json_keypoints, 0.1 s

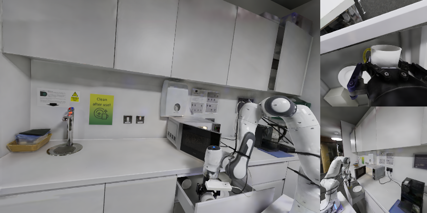R 347 294 -139, -1 0 -100, 45 89 -1, 83. Camera -119 958 480, 86 -50 -9, -49 -87 10
{"arm": {"points": [348.0, 294.2, -18.6, 324.0, 247.9, -138.3, 370.0, 339.9, -138.9]}}

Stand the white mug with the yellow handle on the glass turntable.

{"arm": {"points": [353.3, 284.8, 32.2, 340.0, 256.8, -87.8, 366.6, 313.0, -87.8]}}
